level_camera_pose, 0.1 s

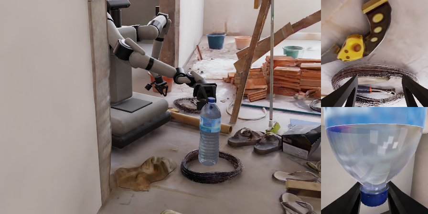R 217 485 1410, 22 26 -94, 97 2 24, 32. L 20 745 2310, 27 96 6, -40 6 92, 59. Camera 866, 0 34 94, 100 0 0
R554621603522526406597502524032 L505686828527596506460506592059

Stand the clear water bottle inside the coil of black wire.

R559625617534527410593500536000 L505686828527596506460506592060
